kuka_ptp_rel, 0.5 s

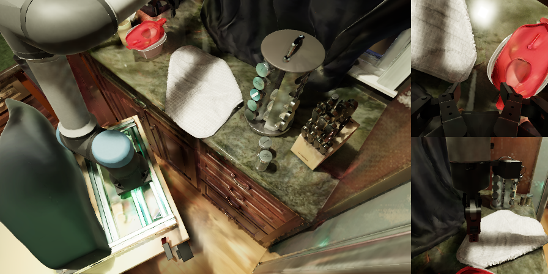R joints -142 -79 86 -97 -89 168, 366 460 217, 0 1 -100, -77 64 1, 58. Camera 115 -449 834, 21 44 -87, 90 -43 0

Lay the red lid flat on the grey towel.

PTP_REL {A1 5.65, A2 11.03, A3 -12.19, A4 1.22, A5 -0.33, A6 21.15}
GRIP(51.7)
